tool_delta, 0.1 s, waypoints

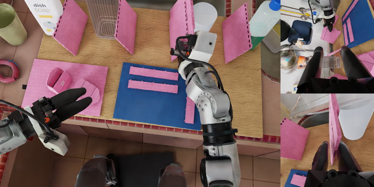R 111 617 352, -11 42 90, 95 32 -4, 11. L -127 541 176, 82 17 55, -3 96 -26, 34. Camera 698, 0 95 32, 100 0 0

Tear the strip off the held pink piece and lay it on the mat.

R500500500500501501499 L500499500500501500501
